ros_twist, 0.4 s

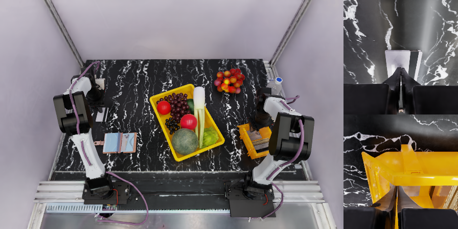R 280 -370 37, 2 -27 -96, -96 -27 5, 0. L 408 401 23, 18 0 -98, 0 -100 0, 0. Camera -172 14 963, 50 1 -86, 0 -100 -1

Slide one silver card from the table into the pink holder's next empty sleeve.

right_twist: {linear: {x: 0.000, y: 0.000, z: -0.022}, angular: {x: -0.01, y: -0.01, z: 0.01}}
right_gripper: {position: 0.000}
left_twist: {linear: {x: -0.016, y: 0.000, z: -0.002}, angular: {x: 0.00, y: 0.01, z: 0.00}}
left_gripper: {position: 0.000}
